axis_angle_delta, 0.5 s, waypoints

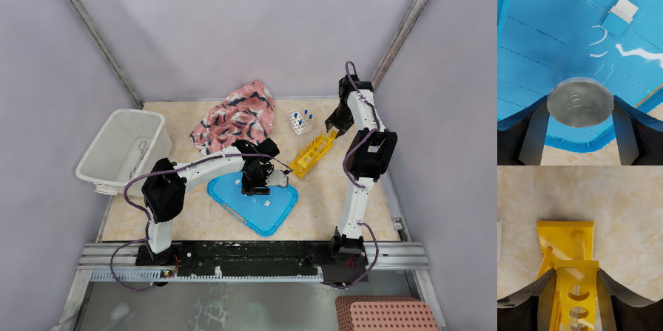R 469 -358 94, 18 -17 -97, -72 -70 -1, 38. L 239 -9 70, -2 -21 -98, -99 13 -1, 61. Camera -107 -23 859, 48 3 -87, 0 -100 -3

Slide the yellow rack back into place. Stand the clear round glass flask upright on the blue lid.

right position: 0.7 -0.7 0.1; rotation: 0.00 0.00 -1.00 1.0; gripper: 0.0
left position: 0.4 -1.1 -0.1; rotation: -0.70 -0.24 -0.67 2.5; gripper: 2.0
